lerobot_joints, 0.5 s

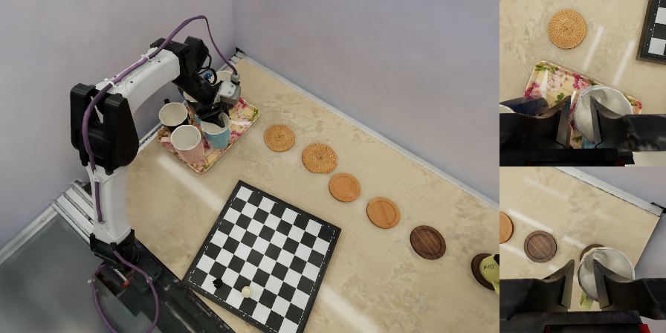R joints -19 133 119 -38 -30 -34, 562 -422 107, 65 31 -70, 43 -90 0, 34. L joints 17 127 109 -66 44 83, 455 349 97, 27 -65 -71, -93 -38 -1, 34. Camera 142 -1 762, 32 27 -91, 62 -78 -1
{"right_j1.pos": -18.8, "right_j2.pos": 133.3, "right_j3.pos": 118.8, "right_j4.pos": -38.4, "right_j5.pos": -29.9, "right_j6.pos": -34.4, "right_grip.pos": 38, "left_j1.pos": 17.1, "left_j2.pos": 126.8, "left_j3.pos": 108.9, "left_j4.pos": -66.5, "left_j5.pos": 44.1, "left_j6.pos": 82.8, "left_grip.pos": 39}

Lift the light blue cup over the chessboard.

{"right_j1.pos": -18.7, "right_j2.pos": 133.5, "right_j3.pos": 128.1, "right_j4.pos": -48.9, "right_j5.pos": -29.2, "right_j6.pos": -34.1, "right_grip.pos": 39, "left_j1.pos": 17.1, "left_j2.pos": 126.0, "left_j3.pos": 109.2, "left_j4.pos": -66.4, "left_j5.pos": 43.9, "left_j6.pos": 82.5, "left_grip.pos": 0}
